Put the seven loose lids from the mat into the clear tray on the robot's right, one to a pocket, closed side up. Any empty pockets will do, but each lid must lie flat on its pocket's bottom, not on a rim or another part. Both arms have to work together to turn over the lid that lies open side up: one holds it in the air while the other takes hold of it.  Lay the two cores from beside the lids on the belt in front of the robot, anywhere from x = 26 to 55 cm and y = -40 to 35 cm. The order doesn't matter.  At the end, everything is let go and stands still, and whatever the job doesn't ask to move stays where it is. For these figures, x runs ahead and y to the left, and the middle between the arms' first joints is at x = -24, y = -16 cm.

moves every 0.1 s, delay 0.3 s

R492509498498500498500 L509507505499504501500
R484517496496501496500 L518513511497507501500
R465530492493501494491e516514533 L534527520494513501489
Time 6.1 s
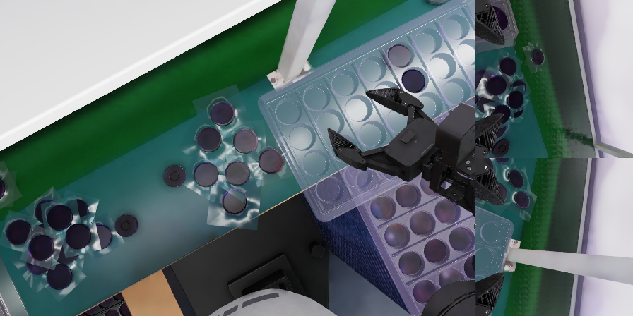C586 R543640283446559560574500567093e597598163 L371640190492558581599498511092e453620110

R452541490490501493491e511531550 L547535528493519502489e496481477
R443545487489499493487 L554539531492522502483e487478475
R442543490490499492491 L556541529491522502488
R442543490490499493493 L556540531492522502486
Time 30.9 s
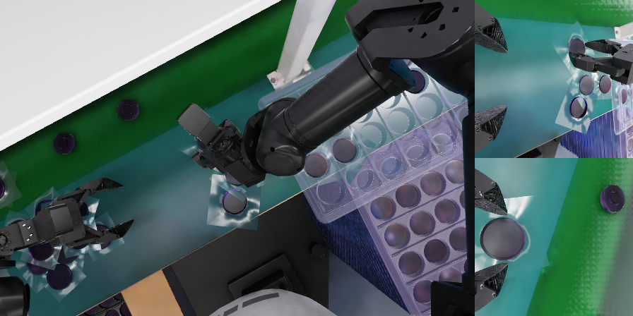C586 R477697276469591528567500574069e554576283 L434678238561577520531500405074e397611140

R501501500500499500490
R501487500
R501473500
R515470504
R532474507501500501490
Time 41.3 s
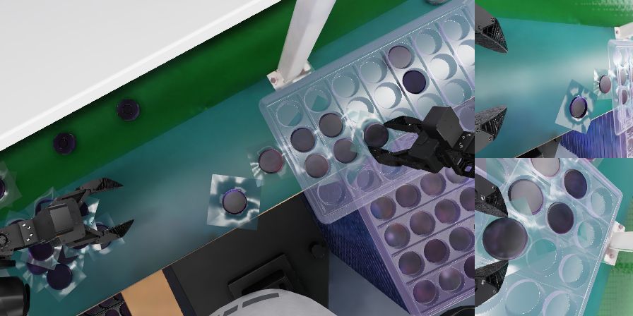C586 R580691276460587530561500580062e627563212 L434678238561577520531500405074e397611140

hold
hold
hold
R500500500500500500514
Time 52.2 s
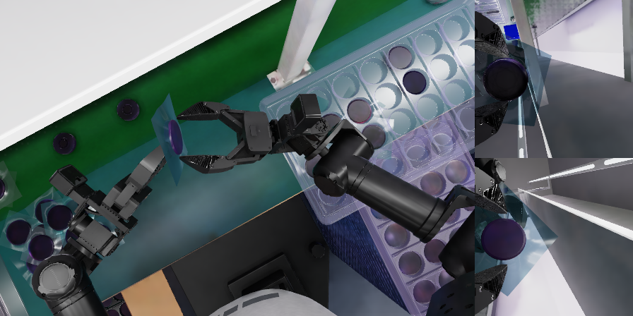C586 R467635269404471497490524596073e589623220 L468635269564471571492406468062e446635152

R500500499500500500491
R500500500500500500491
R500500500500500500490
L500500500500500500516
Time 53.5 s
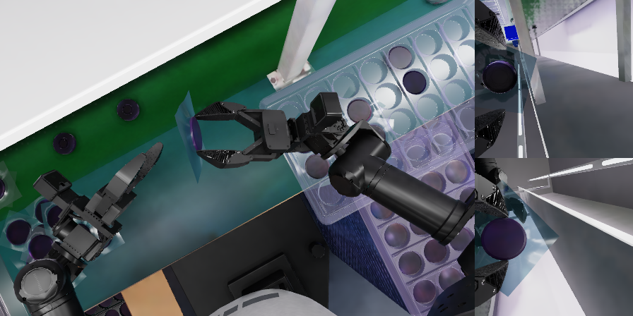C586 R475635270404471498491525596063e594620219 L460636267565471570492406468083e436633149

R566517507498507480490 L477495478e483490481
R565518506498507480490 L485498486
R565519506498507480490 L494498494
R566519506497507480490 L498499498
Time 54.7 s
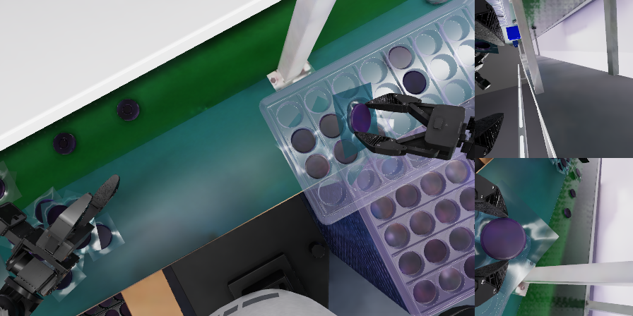C586 R559656280422555529545517588063e626561202 L441633252564471571492405468092e423628139

R554536507498506484490e500508503
R547542509500505487490
R530546505500503493490
R516545503
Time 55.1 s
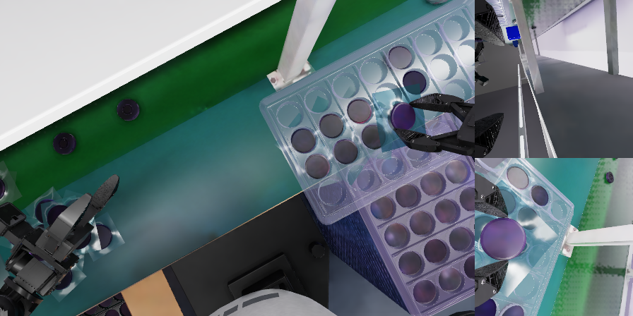C586 R585667283444575535557505582063e626558200 L441633252564471571493406468092e422627138

R507533501
R503521501
R500509502
R499503501
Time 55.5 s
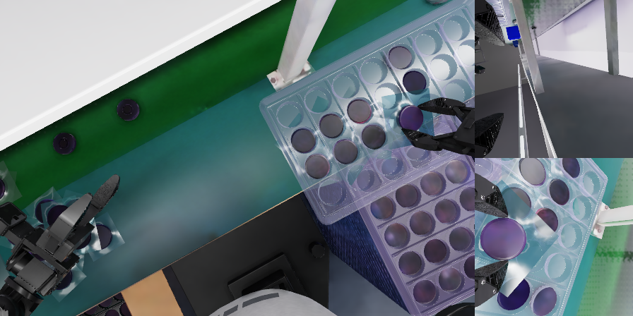C586 R597684285452580537560500580063e626565206 L441633252565471571493406468092e422627138

hold
hold
hold
hold
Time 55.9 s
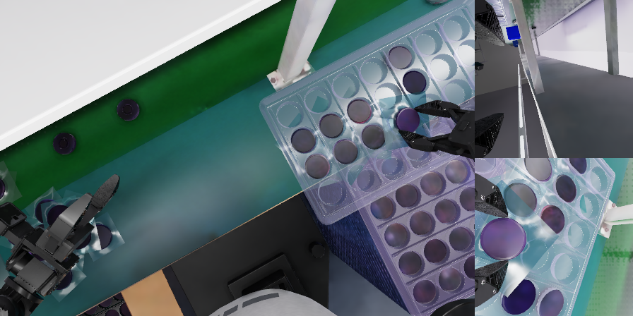C586 R597688285452580537561500580063e626569208 L441633252564471571493406468092e422627138

R499504502
R499508502
R502507499499500499490
R504504497
R503503499495500494490
R501503499492500490490
R499501500493499489490
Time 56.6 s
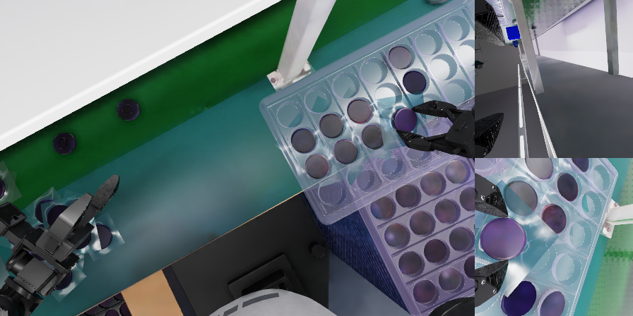C586 R597690285452580536560500580063e626569209 L441633252564471571493406468092e422627138

R499502500493499490490
R499501501496500495490
hold
hold
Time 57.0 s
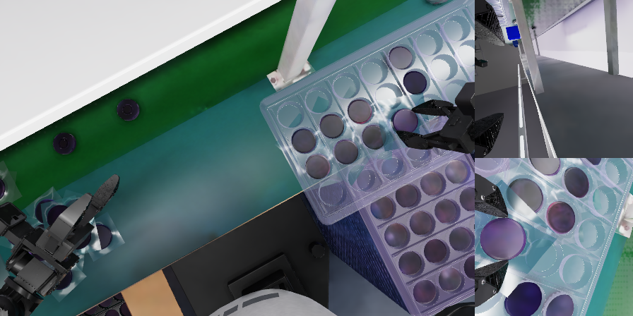C586 R598692285464589528560500580063e626565213 L441633252564471571493406468092e422627138

hold
R500499499500500500514
R500499499500500500512
R501490500500500500509
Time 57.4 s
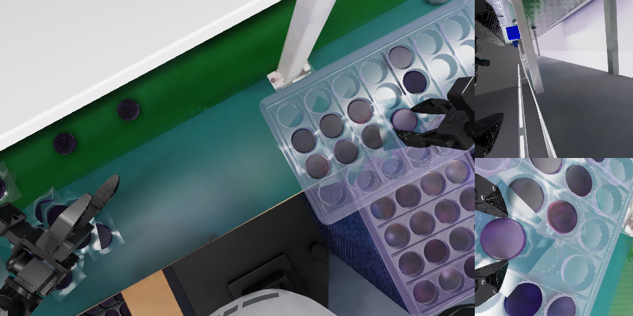C586 R598692285466591526560500580063e626564216 L441633252564471571493406468092e422627138

R500480500
R497468498500505500506
R495460496500509500506
R485455488501512500512
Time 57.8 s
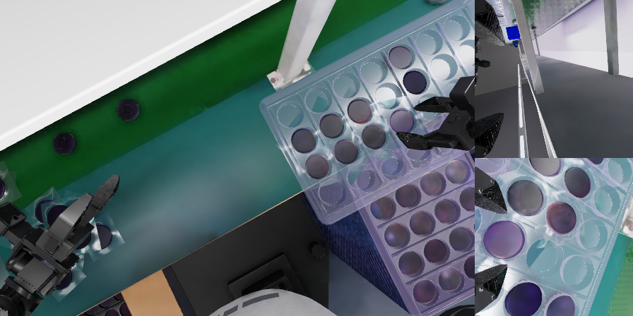C586 R598690285466591526560500580073e627563215 L441633252564471571493406468092e422627138

R476454481501514500509
R467460472500514501513
R465465470501514500509
R465472469501512500506e489500459
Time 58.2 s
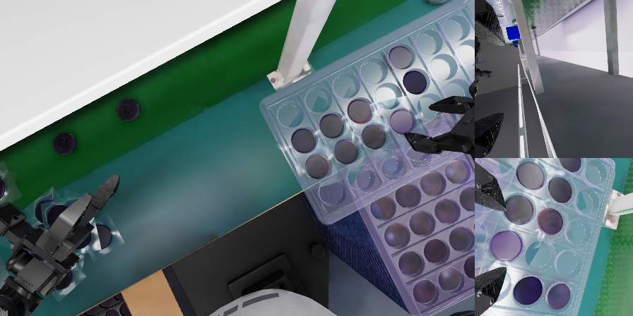C586 R594673281471591530572500569082e626556201 L441633252564471571493406468092e422627138

R466476471501511501500e488504463
R474483482501508501500
R484489489500505500500
R493495496
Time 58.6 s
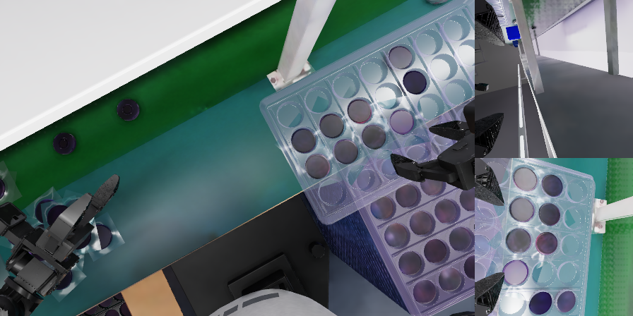C586 R583662269478591535584499555092e623552185 L441633252564471571493406468092e422627138

R497498500
hold
hold
hold
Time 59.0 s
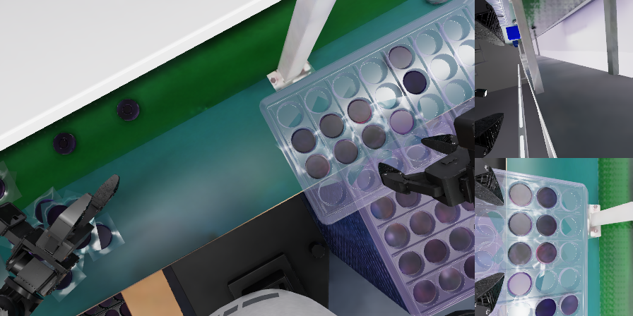C586 R575657264481591537588500547092e620552179 L441633252564471571493406468092e422627138

hold
hold
hold
hold
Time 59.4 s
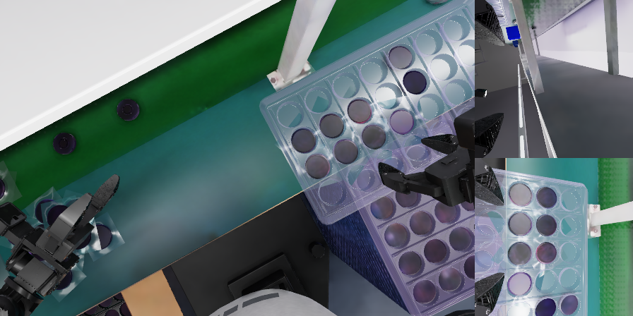C586 R575657264481591537588500547092e620552179 L441633252564471571493406468092e422627138

hold
hold
hold
hold
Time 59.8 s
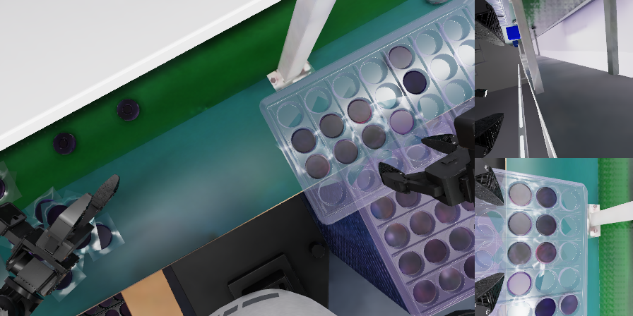C586 R575657264481591537588500547092e620552179 L441633252564471571493406468092e422627138

hold
hold
hold
hold
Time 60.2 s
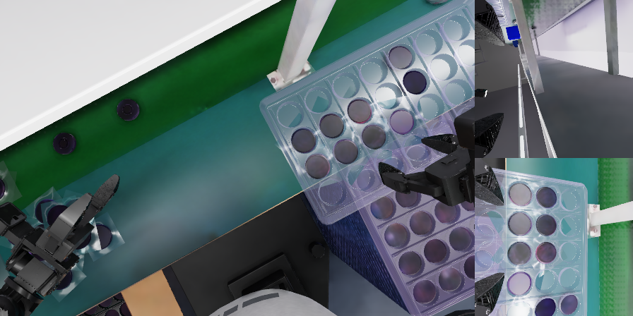C586 R575657264481591537588500547092e620552179 L441633252564471571493406468092e422627138

done
